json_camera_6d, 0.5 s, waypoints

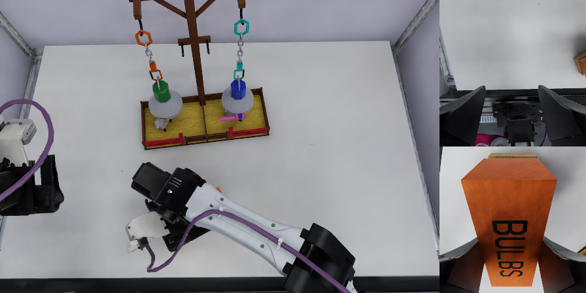R -63 165 798, -15 46 87, -49 -80 34, 62. L -349 94 670, 2 -12 99, 100 -1 -2, 72. Camera 899, -2 -37 -93
{"right": {"position": [-0.063, 0.165, 0.798], "rotation": [-0.860, 0.376, -0.345, -0.488, -0.802, 0.344], "gripper": 0.062}, "left": {"position": [-0.349, 0.094, 0.670], "rotation": [-0.016, -0.993, -0.116, 1.000, -0.014, -0.020], "gripper": 0.072}}

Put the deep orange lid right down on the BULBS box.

{"right": {"position": [-0.063, 0.169, 0.811], "rotation": [-0.862, 0.377, -0.339, -0.487, -0.802, 0.345], "gripper": 0.021}, "left": {"position": [-0.349, 0.094, 0.670], "rotation": [-0.016, -0.993, -0.115, 1.000, -0.014, -0.020], "gripper": 0.072}}
